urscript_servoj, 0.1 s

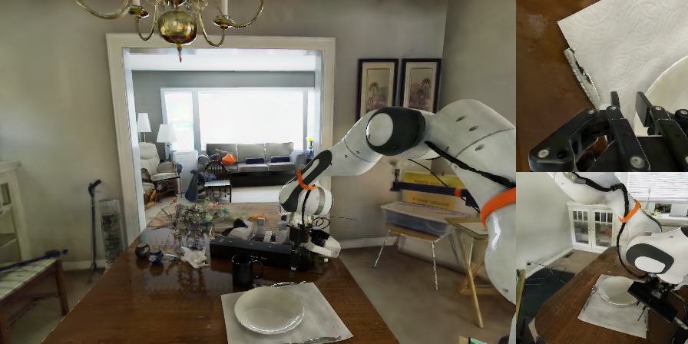R joints -37 46 11 -93 11 129 -64, 591 -254 70, -2 31 -95, -44 85 29, 25. Camera 138 536 611, 60 -78 -18, -79 -61 -1
servoj([-0.6498, 0.8080, 0.1875, -1.6199, 0.1853, 2.2524, -1.1209])
rq_move(182)

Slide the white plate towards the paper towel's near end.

servoj([-0.7838, 0.8004, 0.2486, -1.6677, 0.4111, 2.1514, -1.0489])
rq_move(183)
